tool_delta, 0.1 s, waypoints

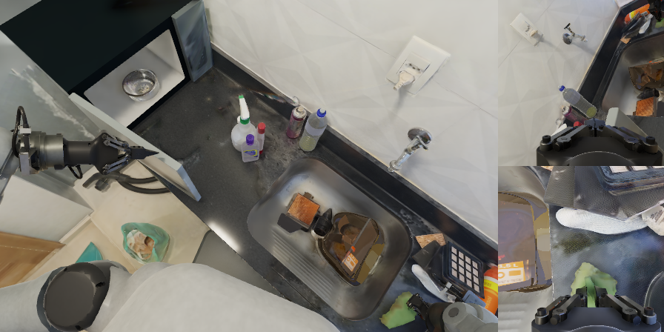R 475 906 -78, 13 99 8, 72 -4 -69, 11. L -214 573 261, 87 45 21, -15 63 -77, 0. Camera 935, 0 93 37, 100 0 0

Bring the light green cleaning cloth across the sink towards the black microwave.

R500500500500500500489 L500500500501499500500
